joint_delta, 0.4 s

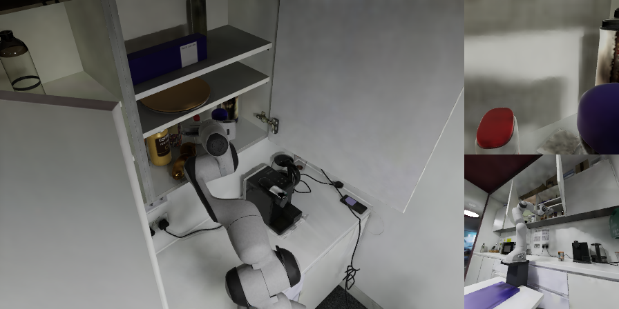R joints -54 -24 31 -103 1 151 59, 552 -151 800, 81 -46 -36, -50 -87 -3, 8. Camera -359 496 1584, 58 -49 -64, -65 -76 0

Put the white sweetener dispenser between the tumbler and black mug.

R499499503499499499505501
